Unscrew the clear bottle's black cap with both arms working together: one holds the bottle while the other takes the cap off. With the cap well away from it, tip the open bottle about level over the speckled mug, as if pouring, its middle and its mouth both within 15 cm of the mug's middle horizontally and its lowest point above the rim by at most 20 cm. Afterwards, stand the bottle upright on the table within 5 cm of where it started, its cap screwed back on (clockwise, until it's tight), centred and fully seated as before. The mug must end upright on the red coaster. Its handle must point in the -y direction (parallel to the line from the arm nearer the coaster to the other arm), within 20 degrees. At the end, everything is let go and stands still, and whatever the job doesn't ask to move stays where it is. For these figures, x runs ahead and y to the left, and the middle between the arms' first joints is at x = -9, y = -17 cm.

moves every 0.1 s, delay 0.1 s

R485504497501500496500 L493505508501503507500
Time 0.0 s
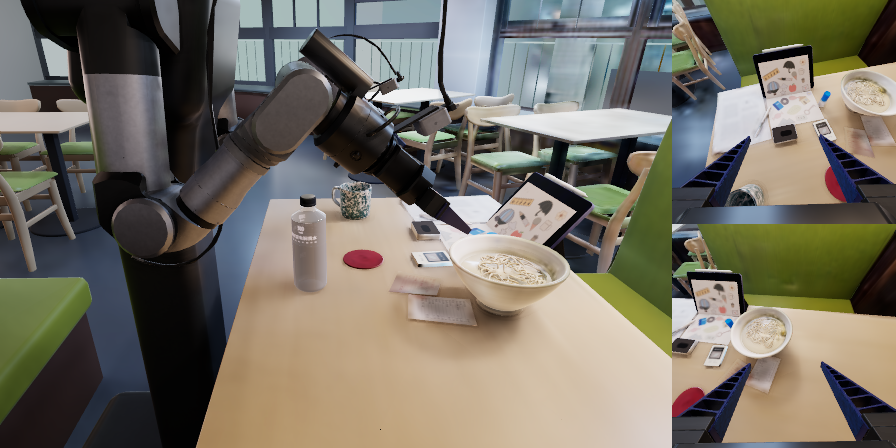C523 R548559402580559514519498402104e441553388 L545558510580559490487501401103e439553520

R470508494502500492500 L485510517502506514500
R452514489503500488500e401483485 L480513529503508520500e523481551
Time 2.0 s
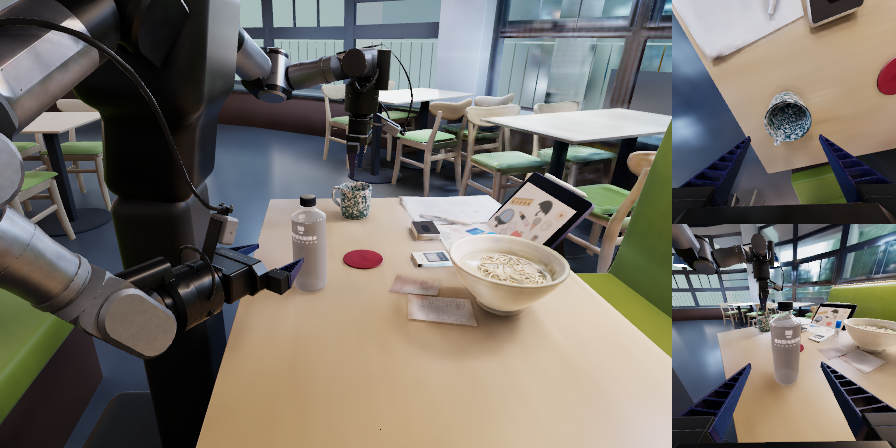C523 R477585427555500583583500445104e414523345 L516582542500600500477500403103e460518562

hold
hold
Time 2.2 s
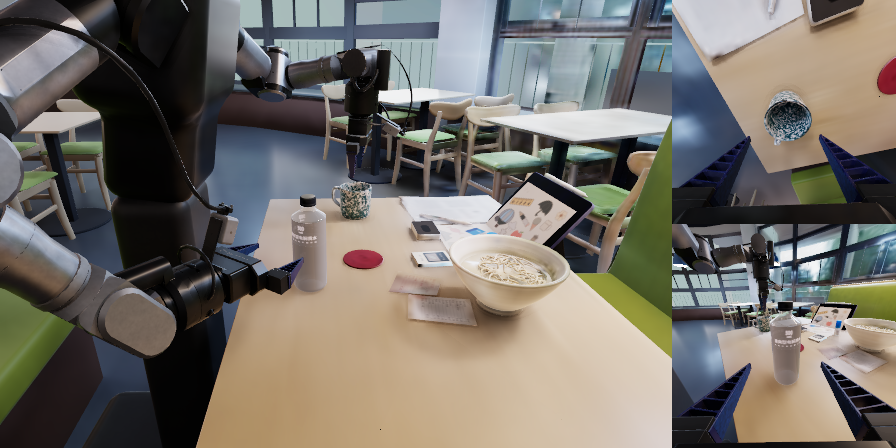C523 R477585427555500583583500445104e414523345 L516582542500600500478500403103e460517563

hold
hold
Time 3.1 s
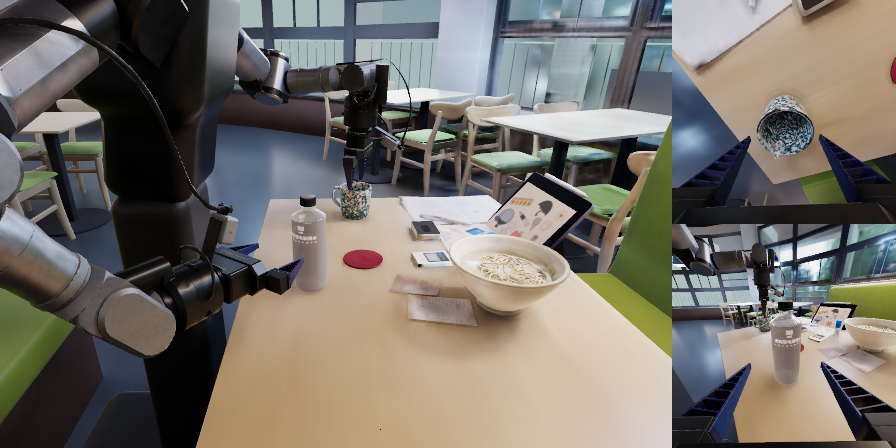C523 R477585427555500583583500445104e414523345 L516591540501600500467500405103e459519562

L499509502
L500504500
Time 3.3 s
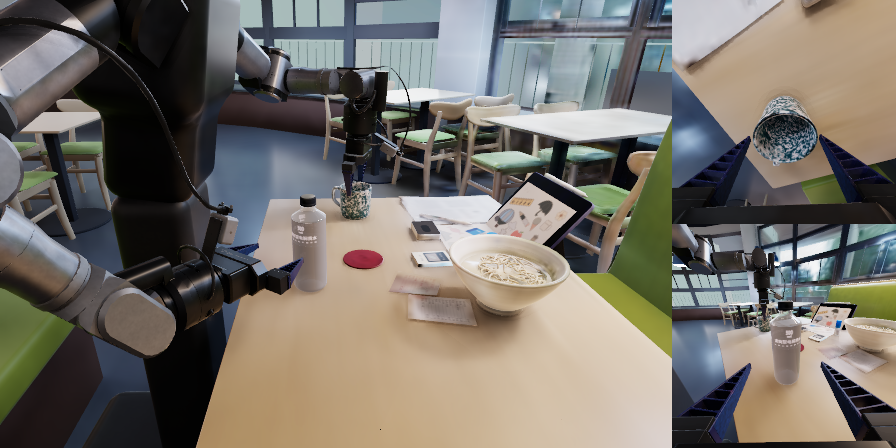C523 R477585427555500583583500445104e414523345 L516594541500600500467500405103e459518563

hold
hold
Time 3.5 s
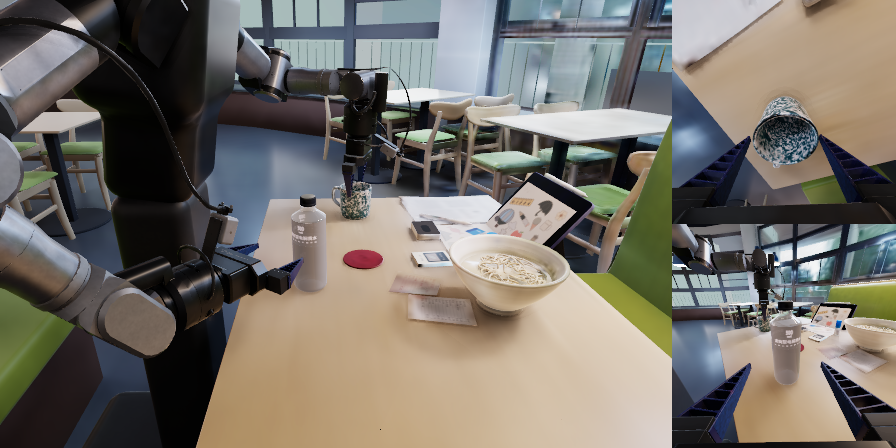C523 R477585427555500583583500445104e414523345 L516595541500600500468500405103e459518563

hold
L499501500500500500460
L499501500500500500460
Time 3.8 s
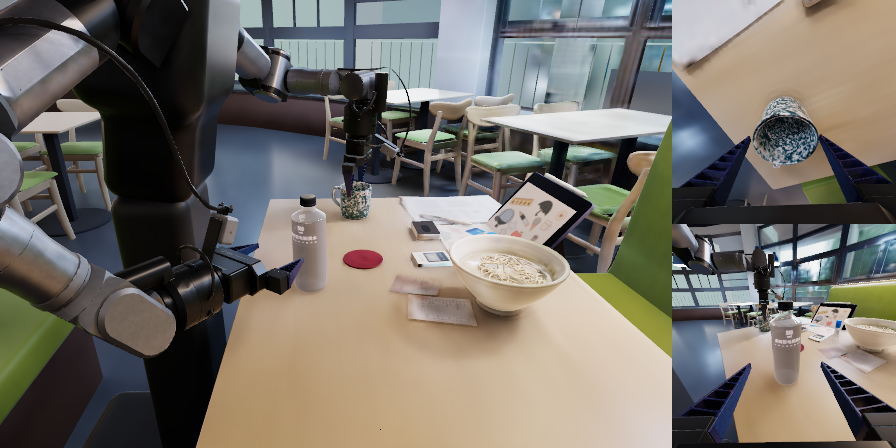C523 R477585427555500583583500445104e414523345 L516595541500600500468500405096e459518563

L499500500500500500460
L499500500500500500460
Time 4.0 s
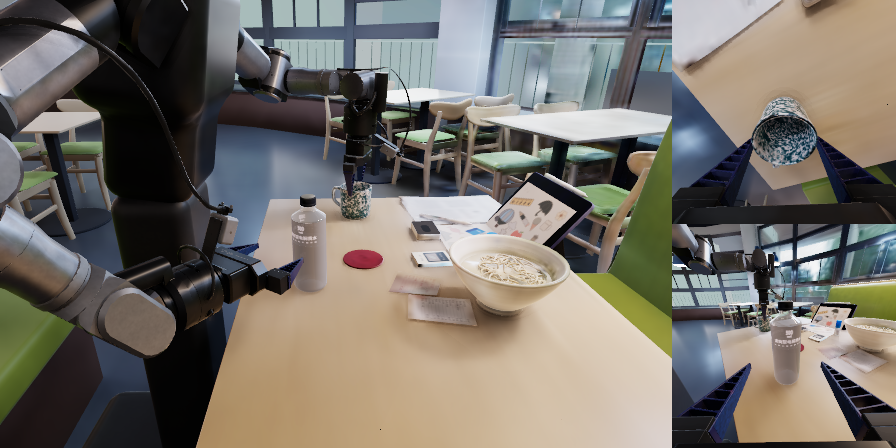C523 R477585427555500583583500445104e414523345 L516595541500600500467500405089e459518563

L500500500500500500460
L500500500500500500460
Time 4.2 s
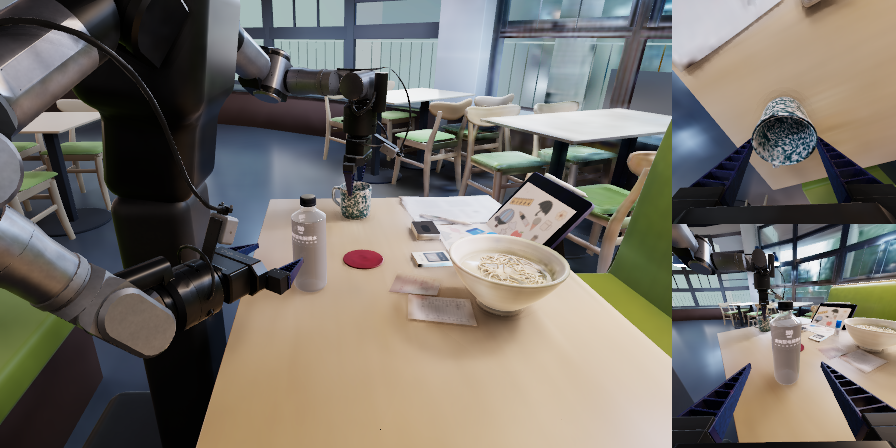C523 R477585427555500583583500445104e414523345 L516595541501600500467500405089e459518563

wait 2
L500488494500493500490
L500475487500486500490
L504475472500476499490
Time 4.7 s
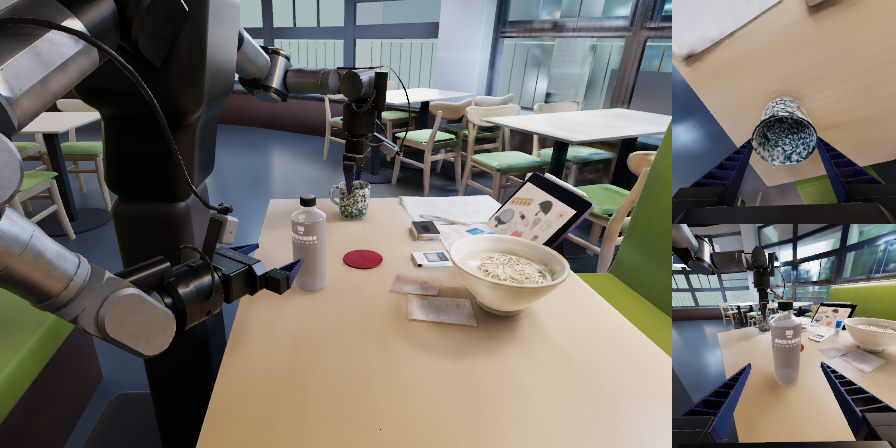C523 R477585427555500583583500445104e414523345 L514591538499600500478500402089e460519562

L506482461500467499490e517499491
L505489455499466499490e519501488
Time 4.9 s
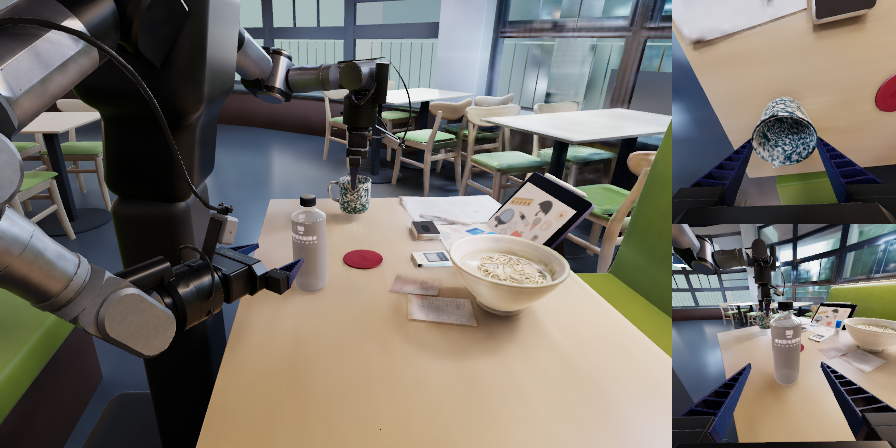C523 R477585427555500583583500445104e414523345 L515588533499600500498500400089e462519561

L505491458500466499490
L503493456500465499490
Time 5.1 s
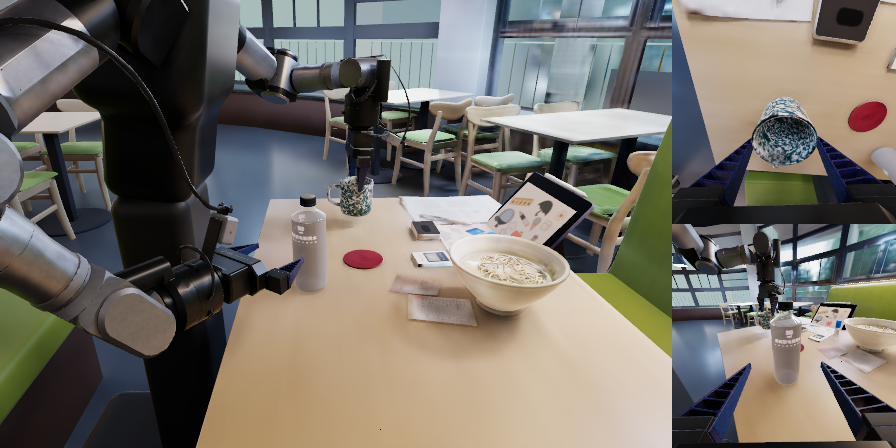C523 R477585427555500583583500445104e414523345 L516586522499600500532500405089e466521557

L504493456500465499490
L504495456500466499490e519503481
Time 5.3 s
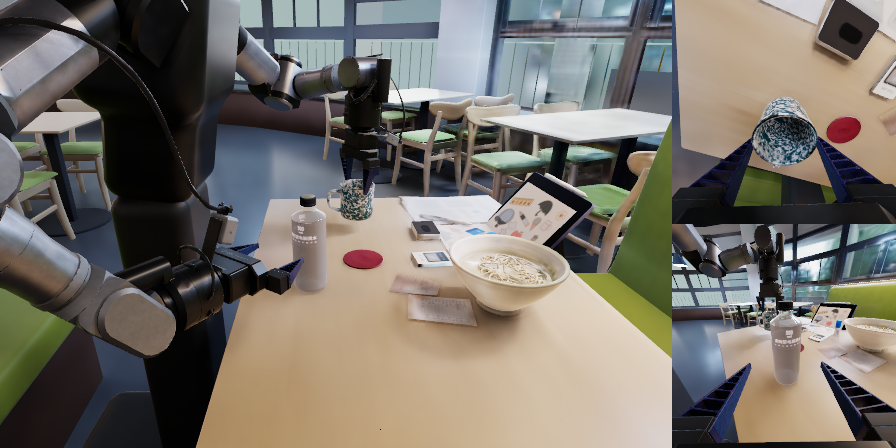C523 R477585427555500583583500445104e414523345 L516586515499600500552501414089e468523554

L503496456500465499490e519500482
R509504511 L503498458500466499490
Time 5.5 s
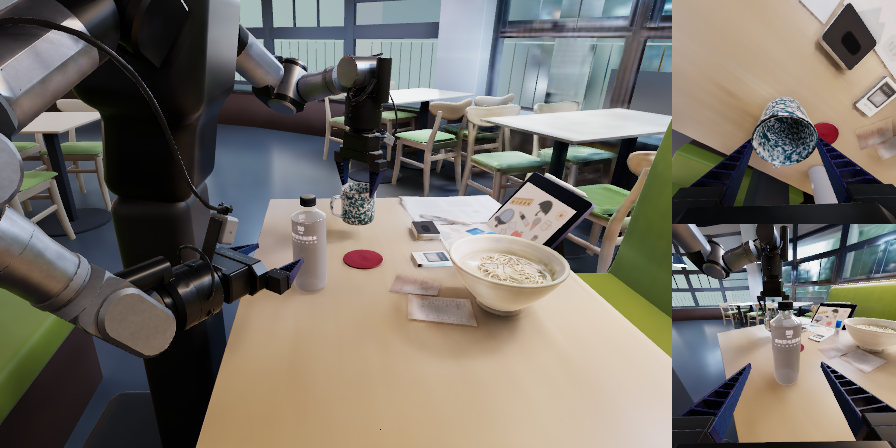C523 R477585427555500583583500445104e414523345 L516585506499600500573501432089e471525549

R517507523 L503499457500466500490
R525505534 L503500457500465500490
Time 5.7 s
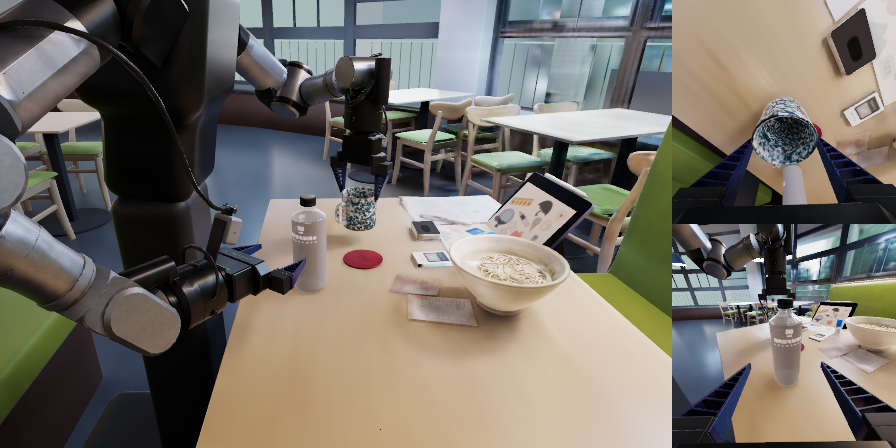C523 R481587431555500583583500445104e415526347 L517586495499600500592501461089e475528542

R528505539 L503501457500464499490e514505473
R524500534 L502503458500464499490e513502474
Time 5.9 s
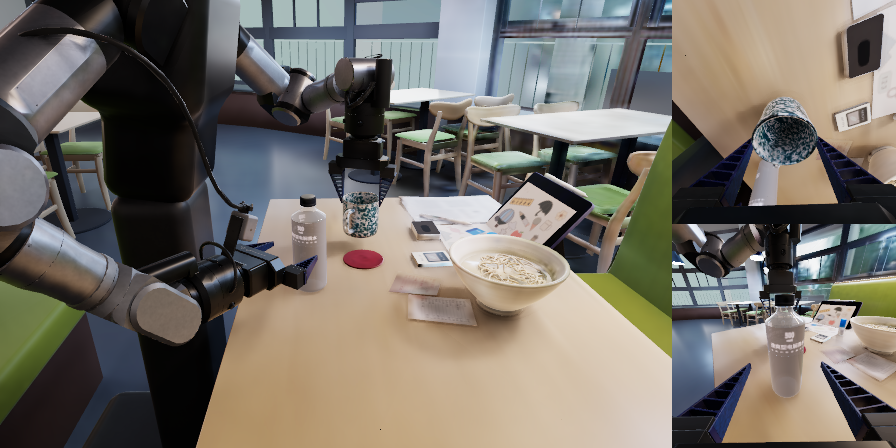C523 R486588439555501583583500445104e418531350 L517586486499600500599501489089e477530536

R518499527 L504504458500466499490
R511499518 L502512468499477500490
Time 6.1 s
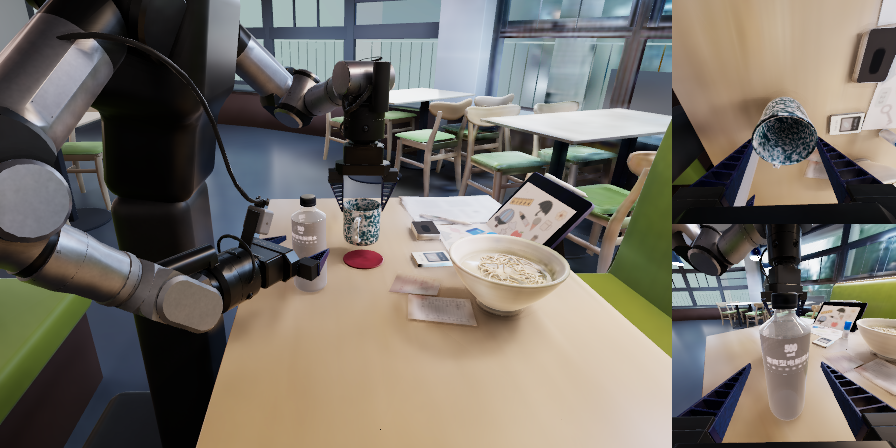C523 R489588443555500583583500445104e419533352 L517587479500600500600500509089e479531532

R508498512 L501520482500486500490
R504499505 L501516494501493500490e504495501
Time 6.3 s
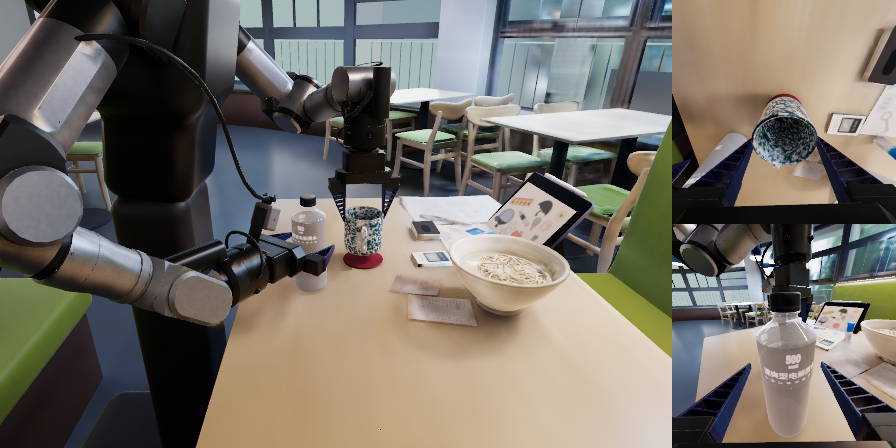C523 R491588447555500583583500445104e420535353 L518590473500600500597500524089e479533527

R502499502 L500508497e508488509
L505502502
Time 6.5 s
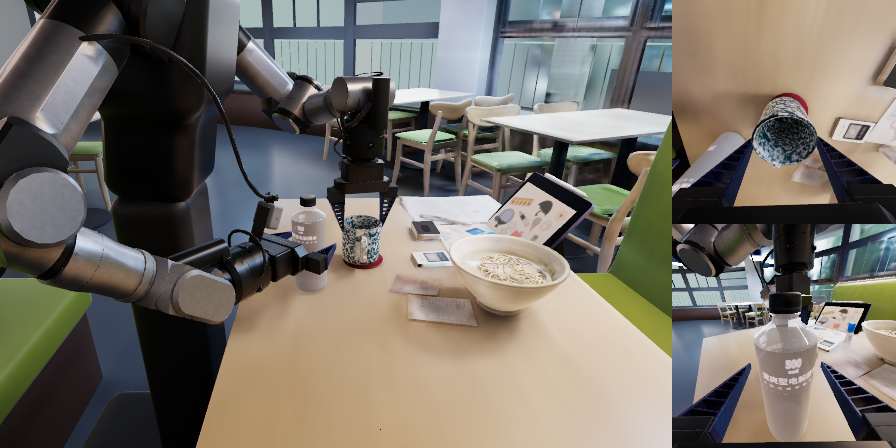C523 R492588447555500583583500445104e421536354 L517594472499600500596501528089e480532527

L502501499
Le505493505
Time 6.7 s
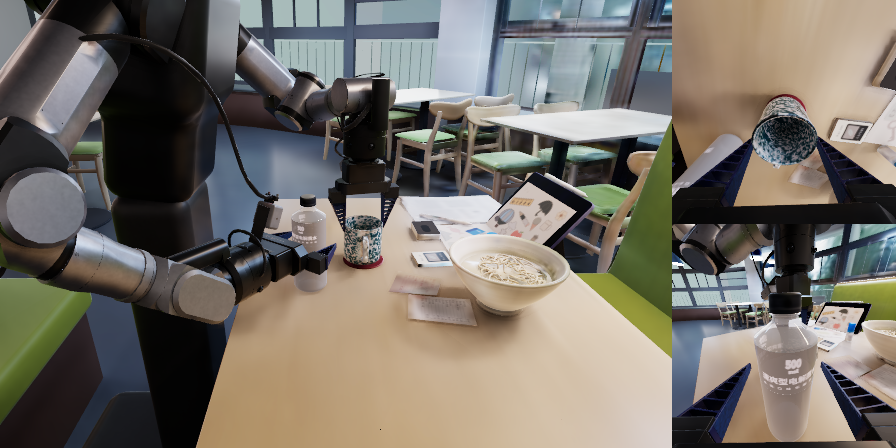C523 R492588447555500583583500445104e421536354 L517594472499600501596501527089e481531528

Le504493505
hold
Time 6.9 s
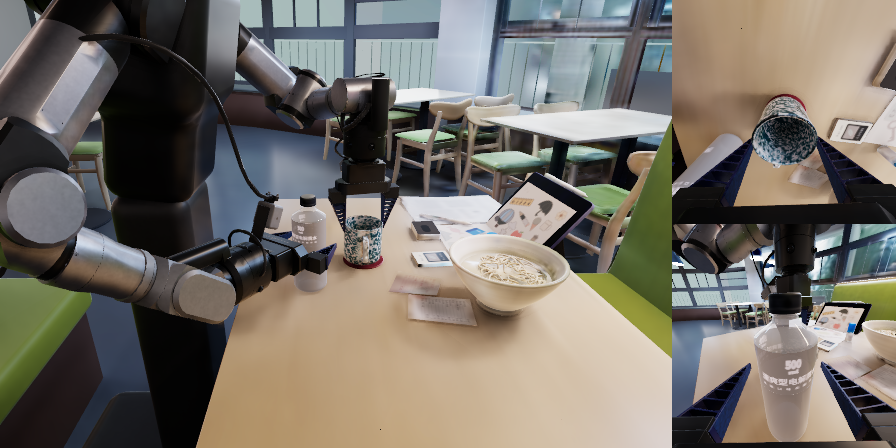C523 R492588448555500583583500445104e421536354 L517594472499600500596501528089e481530528

hold
hold
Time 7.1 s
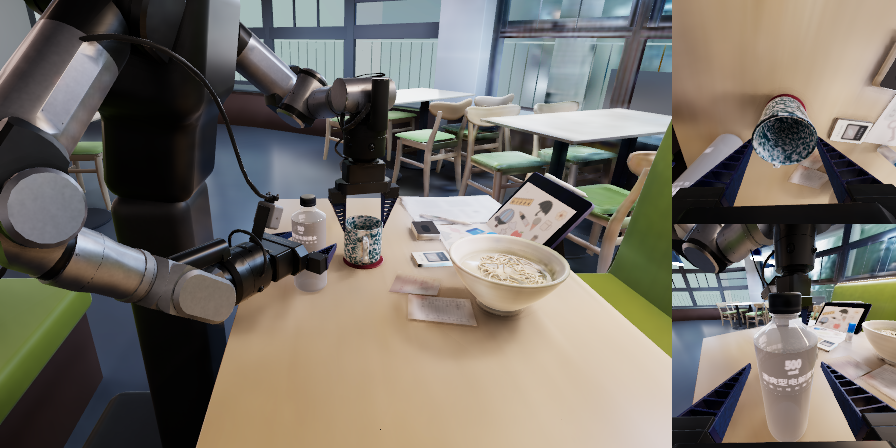C523 R492588448555500583583500445104e421536354 L517594472499600501596501527089e482529529

R500500500500500500460 L502500500499500499516
R500500500500500500460 L502499500499500499516
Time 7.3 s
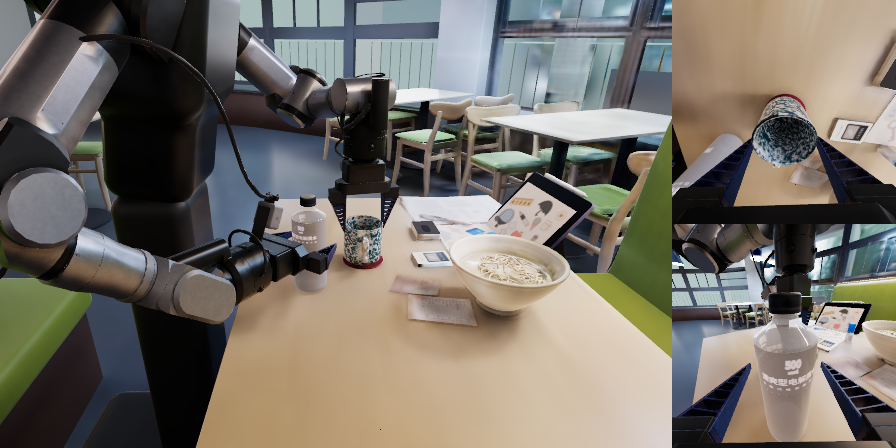C523 R492588448555500583583500445090e421536354 L518594472500600500596500527090e482529529

R500500500500500500460 L501484500500500500513
R500500500500500500460 L501469500e516477507
